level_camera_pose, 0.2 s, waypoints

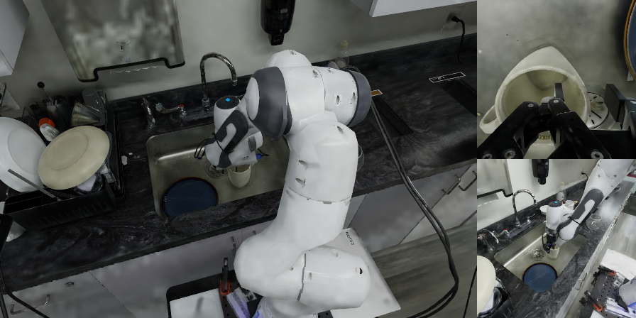R -39 913 722, -1 100 6, -98 0 -20, 47. Camera 868, 0 76 65, 100 0 0
R490728430499600506402500480047

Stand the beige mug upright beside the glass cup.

R489730433499600507402500480007
